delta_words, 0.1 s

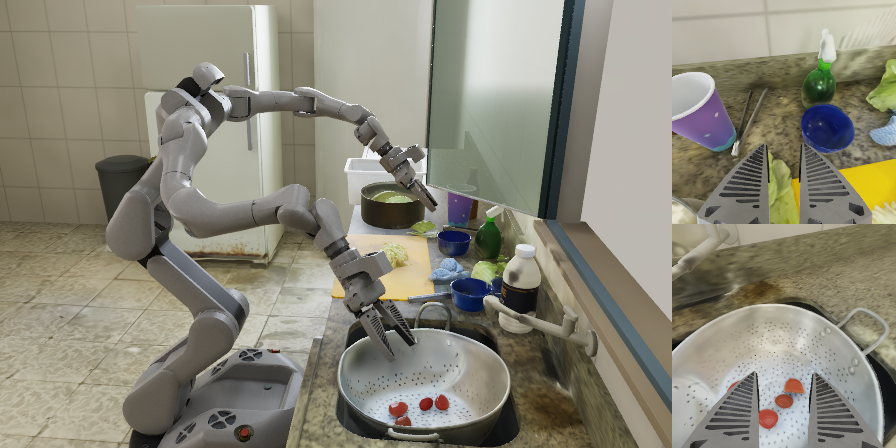R 139 692 1116, 53 74 -42, -61 0 -79, 69. L 330 634 1924, 65 74 -17, -25 0 -97, 43. Camera 920, 0 34 94, 100 0 0

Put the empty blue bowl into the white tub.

R tipaway 0 open 1 L right 2 down 6 near 28 tipright 1 open 1
